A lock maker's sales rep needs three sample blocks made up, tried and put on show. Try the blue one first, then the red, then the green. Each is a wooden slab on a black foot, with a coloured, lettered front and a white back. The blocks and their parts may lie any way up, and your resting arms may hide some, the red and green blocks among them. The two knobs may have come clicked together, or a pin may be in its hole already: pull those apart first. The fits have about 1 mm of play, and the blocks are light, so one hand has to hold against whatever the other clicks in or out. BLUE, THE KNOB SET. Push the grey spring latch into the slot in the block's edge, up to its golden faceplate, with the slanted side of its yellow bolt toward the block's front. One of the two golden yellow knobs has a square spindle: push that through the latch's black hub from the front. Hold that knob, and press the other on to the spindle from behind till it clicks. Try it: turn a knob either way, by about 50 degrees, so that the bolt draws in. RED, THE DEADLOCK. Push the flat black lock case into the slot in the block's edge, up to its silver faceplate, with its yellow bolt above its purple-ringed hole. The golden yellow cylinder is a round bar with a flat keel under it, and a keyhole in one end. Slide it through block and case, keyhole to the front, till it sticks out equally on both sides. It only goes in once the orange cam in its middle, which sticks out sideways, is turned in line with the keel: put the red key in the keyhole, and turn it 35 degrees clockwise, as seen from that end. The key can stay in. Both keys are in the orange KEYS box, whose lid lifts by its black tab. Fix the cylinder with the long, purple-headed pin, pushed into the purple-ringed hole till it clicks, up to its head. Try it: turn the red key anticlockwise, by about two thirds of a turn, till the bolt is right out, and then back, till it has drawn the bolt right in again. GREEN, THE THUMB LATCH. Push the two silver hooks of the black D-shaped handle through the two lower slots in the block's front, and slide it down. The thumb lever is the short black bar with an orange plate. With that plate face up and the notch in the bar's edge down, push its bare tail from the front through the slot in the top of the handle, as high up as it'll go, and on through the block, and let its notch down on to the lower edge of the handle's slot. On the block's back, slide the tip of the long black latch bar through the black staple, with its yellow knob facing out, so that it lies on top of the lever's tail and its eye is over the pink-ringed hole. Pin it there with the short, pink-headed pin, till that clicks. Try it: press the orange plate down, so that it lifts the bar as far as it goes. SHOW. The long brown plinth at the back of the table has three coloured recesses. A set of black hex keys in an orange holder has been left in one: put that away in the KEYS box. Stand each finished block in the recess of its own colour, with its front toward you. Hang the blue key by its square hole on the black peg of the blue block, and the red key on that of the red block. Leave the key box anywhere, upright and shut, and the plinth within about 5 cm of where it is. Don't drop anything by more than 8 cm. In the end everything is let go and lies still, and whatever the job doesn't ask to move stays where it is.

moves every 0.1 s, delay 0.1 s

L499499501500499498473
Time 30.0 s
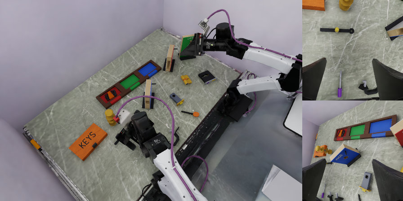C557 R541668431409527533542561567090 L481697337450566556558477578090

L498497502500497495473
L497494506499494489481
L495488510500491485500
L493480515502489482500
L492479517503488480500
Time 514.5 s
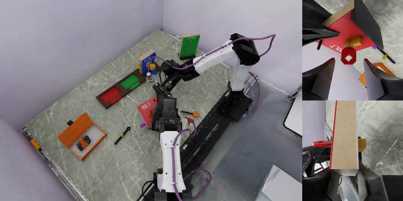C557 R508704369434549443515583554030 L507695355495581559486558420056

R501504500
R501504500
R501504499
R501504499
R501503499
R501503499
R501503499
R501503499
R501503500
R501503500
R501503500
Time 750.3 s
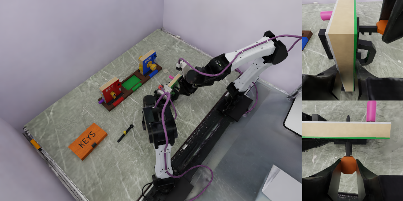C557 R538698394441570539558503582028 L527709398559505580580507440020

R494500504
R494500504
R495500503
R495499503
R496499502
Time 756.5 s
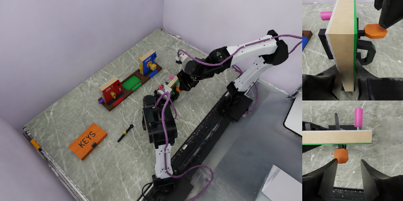C557 R540692399446575537561505579046 L527709398559505580580507441020

R529483500481497491493
R530483493479495493500
R532482489478494494500
R527482490480494496500
R528473488479495500500
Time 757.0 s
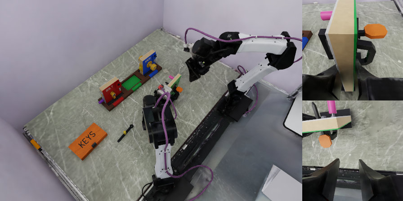C557 R553686405454586522567517572038 L527709398559505580580507441020

R529471483477494501500
R525475482480494501500
R527471480479495503500
R528470475477494505500
R522474477480494504500
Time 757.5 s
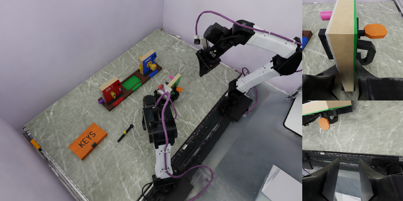C557 R563677404454588506569532565038 L527709398559505580580507441020

R516481480478496505500
R510489480476495505500
R501503486472497504500
R494515492470498504500
R490523493469497506500
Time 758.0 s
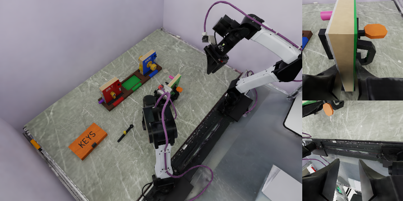C557 R570674402451586488571548551038 L527709398559505580580507441020

R486523497469498509500
R483517501472500514500
R482513503474502517500
R483509505476504520500
R484507506477505522500
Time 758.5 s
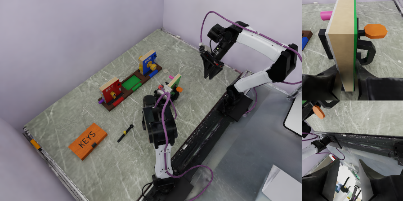C557 R569686404447578466574562526038 L527709398559505580580507441020

R485503508479507523500
R486501508481507523500
R487496506485506521500
R489493505488504519500
R489489502492502516500 L499496498500502502490
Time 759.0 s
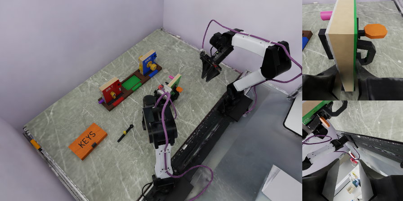C557 R568692407433561459567575502038 L527709398559505580580507441020

R490488501494501513500 L498492497500503503490
R491489499496500511500 L491480494501509505490
R492489499496500510500 L483467492502514507490
R493490499496499509500 L482466494504512506490
R493489498495499509500 L479467491503513505490
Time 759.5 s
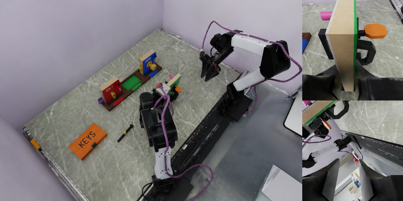C557 R567692408429557459562578500038 L524704398564507576576510435020

R494490499496500508500 L481476487500515502490
R495491499496500506500 L483483485496516500490
R497493499497500505500 L485490491493517499490
R498496499498500503500 L491498497490517499490
R499498500 L512515498484521500490
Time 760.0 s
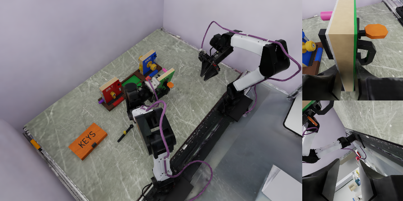C557 R565690408425550457557582498038 L513692398573506568566518427020

L527536497478522500490
L541550483472523499490
L552552471469526498490
L556537459470528497490
L555521452472528496490
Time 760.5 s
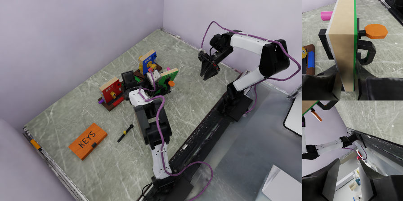C557 R565689408425549456555583497038 L518698403584519551550512414020

L557509451476529496490
L560503450477528496490
L553501454479524495490
L550500460481520495490
L543499467483516495490
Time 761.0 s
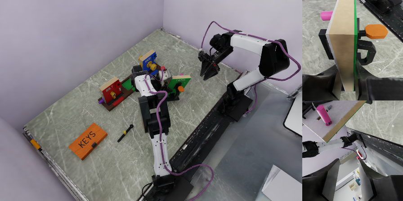C557 R565689408425549456555583497038 L532701399592528526526506404020

L532499473485511495490
L525499480487508495490
L520500482487505495490
L517500482487504495490
L516499482487503495490
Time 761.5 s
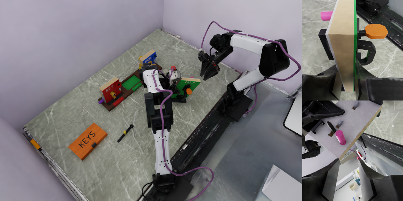C557 R565689408425549456555583497038 L541701397594531514513506401020

L516499484487503494490
L516499485487503494490
L517500486487503495490
L516500484487503495490
L513499482486502495490
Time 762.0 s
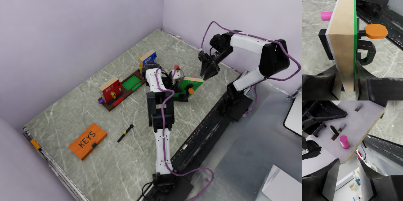C557 R565689408425549456556583497038 L545701398594532511509508401020

L510499482486502494490
L508499482486501494490
L507500482485501494490
L508500480485501494490
L507499481486501494490
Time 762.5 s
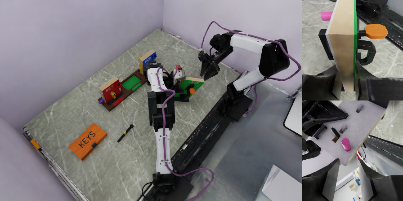C557 R565690408425549456556583498038 L546701398594533510508507401020

L507496483488500494490
L506493486491500495490
L506492489493500495490
L504493491494500496490
L503494493496500497490
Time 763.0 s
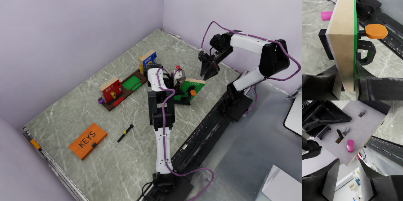C557 R565690408425549456556583498038 L547702395595531507507498400020

L501496496498499498490
L500498499
hold
hold
hold
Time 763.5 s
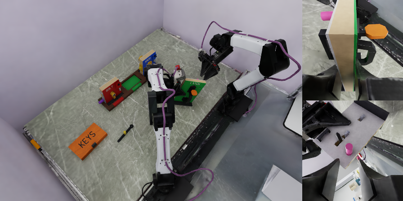C557 R565690408425549456556583497038 L548701394596528506508495400020

hold
L499498500
L499496500
L499496500
L499495500
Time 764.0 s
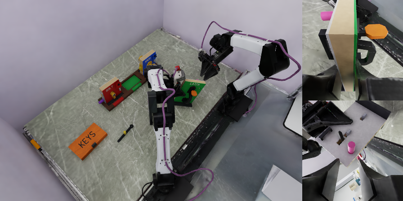C557 R565690408425549456556583497038 L548702394596528506508494400020

L499496500
L499498500
hold
hold
hold
